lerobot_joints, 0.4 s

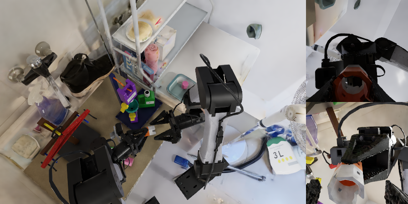R joints -31 124 43 -70 -77 49, 229 -92 231, 33 94 -12, -87 35 35, 70. L joints -10 114 20 62 72 -73, 244 -56 228, 10 -98 -16, 25 -13 96, 32. Camera 71 30 987, 32 -23 -92, -58 -81 0
{"right_j1.pos": -31.0, "right_j2.pos": 124.3, "right_j3.pos": 43.5, "right_j4.pos": -70.5, "right_j5.pos": -76.7, "right_j6.pos": 48.6, "right_grip.pos": 74, "left_j1.pos": -9.6, "left_j2.pos": 114.2, "left_j3.pos": 19.7, "left_j4.pos": 62.2, "left_j5.pos": 71.7, "left_j6.pos": -72.6, "left_grip.pos": 34}

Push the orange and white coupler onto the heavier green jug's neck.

{"right_j1.pos": -28.2, "right_j2.pos": 122.4, "right_j3.pos": 42.0, "right_j4.pos": -62.0, "right_j5.pos": -79.2, "right_j6.pos": 55.2, "right_grip.pos": 75, "left_j1.pos": -9.6, "left_j2.pos": 113.9, "left_j3.pos": 19.5, "left_j4.pos": 61.5, "left_j5.pos": 71.6, "left_j6.pos": -72.3, "left_grip.pos": 0}
